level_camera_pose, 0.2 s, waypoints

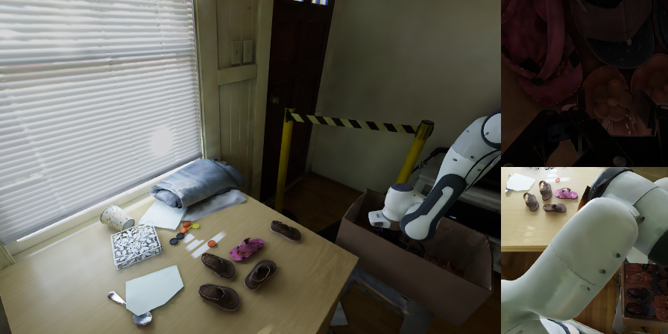R 603 844 704, 10 99 -3, 53 -8 -85, 53. Camera 754, 2 52 85, 100 -3 0
R651711426510599497553492415053

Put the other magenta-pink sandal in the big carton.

R651709426510599496553492415053
